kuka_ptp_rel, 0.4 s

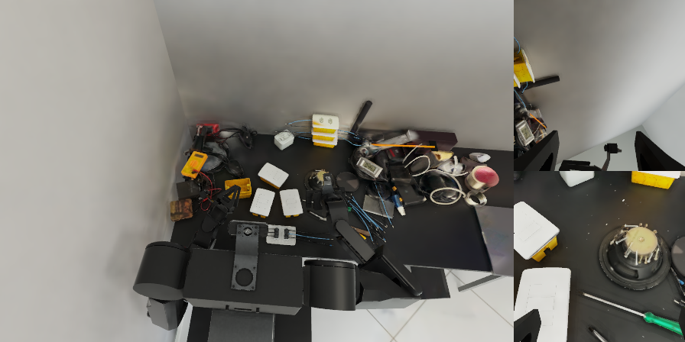R joints -14 46 32 -125 -38 -34 58, 411 -245 177, 75 14 -65, 19 -98 1, 99. L joints -7 -10 -16 105 95 -20 -15, 379 76 213, 75 -52 42, -43 11 90, 56. Camera -173 -35 1221, 53 3 -85, 7 -100 1

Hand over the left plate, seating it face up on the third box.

R: PTP_REL {A1 0.02, A2 -0.06, A3 0.11, A4 0.01, A5 0.08, A6 -0.07, A7 -0.07}
R: GRIP(99.7)
L: GRIP(57.3)
